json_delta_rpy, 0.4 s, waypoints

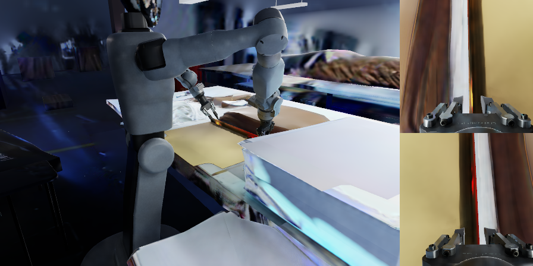R 555 -97 33, 35 40 -84, 90 8 42, 30. L 513 311 34, 43 -34 -84, -90 -8 -43, 28. Camera -261 -1042 515, 41 84 -34, 89 -45 -2

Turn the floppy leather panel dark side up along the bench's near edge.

{"right": {"rotation": {"roll": 0.0, "pitch": -0.1, "yaw": 0.0}, "grip": 0.27}, "left": {"position": {"x": 3.5, "y": 1.2, "z": -18.8}, "rotation": {"roll": 0.1, "pitch": 0.2, "yaw": 0.0}}}
